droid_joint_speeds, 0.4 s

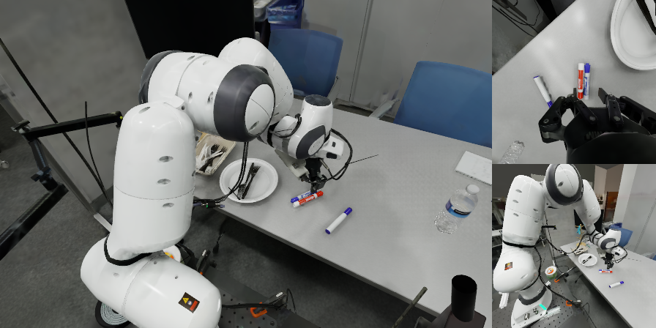R joints 2 29 -9 -120 7 148 23, 579 -74 78, 0 0 -100, 57 82 0, 57. Camera -69 -267 866, 58 40 -71, 50 -86 -8

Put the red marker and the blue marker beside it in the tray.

[0.00, 0.01, 0.00, 0.00, 0.00, 0.01, 0.00, 0.35]
